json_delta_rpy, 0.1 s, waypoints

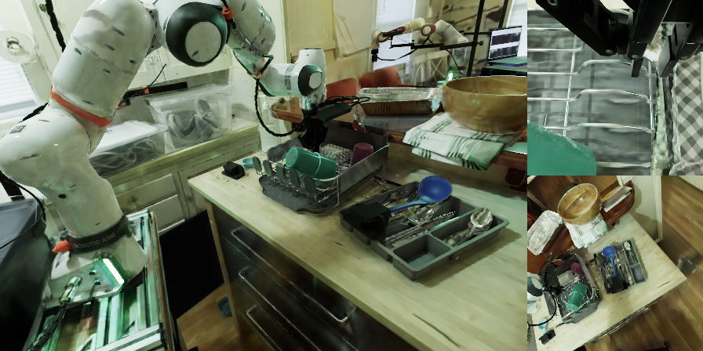R 674 176 96, 0 0 -100, 95 30 0, 19. Camera 183 -641 496, 30 85 -44, 92 -38 -11

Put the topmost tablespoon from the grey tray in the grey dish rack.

{"arm": {"position": {"x": 0.0, "y": 0.4, "z": 29.6}, "rotation": {"roll": 0.3, "pitch": 0.2, "yaw": -0.2}, "grip": 0.23}}
